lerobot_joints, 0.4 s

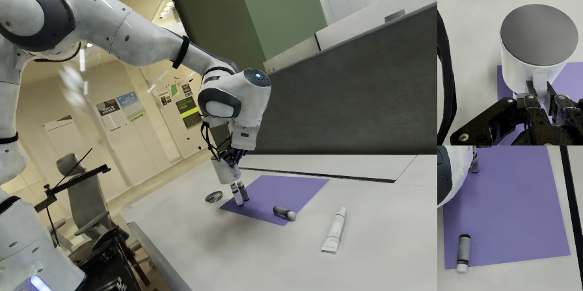R joints -25 39 10 -105 44 118 43, 587 -9 171, -2 72 -69, 100 0 -2, 15. Camera 180 -693 407, 48 86 -19, 77 -51 -39
{"j1.pos": -25.5, "j2.pos": 39.1, "j3.pos": 10.4, "j4.pos": -105.2, "j5.pos": 43.8, "j6.pos": 117.7, "j7.pos": 42.7, "grip.pos": 17}

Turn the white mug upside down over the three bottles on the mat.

{"j1.pos": -25.0, "j2.pos": 40.2, "j3.pos": 10.3, "j4.pos": -105.3, "j5.pos": 44.0, "j6.pos": 120.5, "j7.pos": 42.0, "grip.pos": 0}
